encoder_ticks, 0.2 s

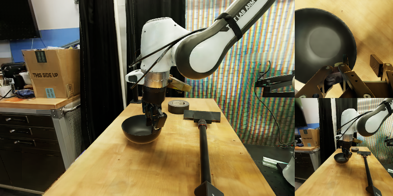R joints 16 1 -6 -132 -11 138 -25, 535 66 97, 13 -14 -98, -66 73 -19, 39. Camera 403 530 360, 28 -91 -30, -96 -28 -4
2226,2061,1981,548,1925,3613,1768,39

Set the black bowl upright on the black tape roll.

2223,2111,1974,537,1922,3675,1767,40
